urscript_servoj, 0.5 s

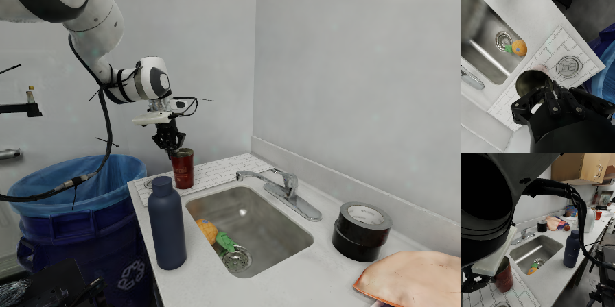R joints 30 35 7 -92 -13 125 15, 572 385 128, 5 -10 -99, -49 86 -12, 16. Camera 173 -342 447, 65 67 -36, 71 -70 -1
servoj([0.5307, 0.6133, 0.1146, -1.6015, -0.2297, 2.1847, 0.2560])
rq_move(209)

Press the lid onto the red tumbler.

servoj([0.5278, 0.5556, 0.1327, -1.5788, -0.2030, 2.1093, 0.2295])
rq_move(172)
